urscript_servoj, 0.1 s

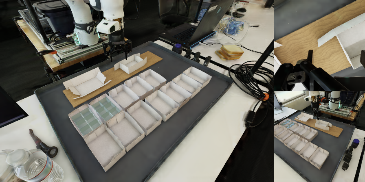R joints 24 1 -27 -158 0 161 25, 388 -17 70, -1 0 -100, 45 90 0, 77. Camera 919 -362 469, -52 47 -72, 66 75 1
servoj([0.4203, 0.0219, -0.4663, -2.7663, -0.0061, 2.8185, 0.4293])
rq_move(34)

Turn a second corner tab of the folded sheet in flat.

servoj([0.4209, 0.0524, -0.4592, -2.7622, 0.0332, 2.8416, 0.3985])
rq_move(32)
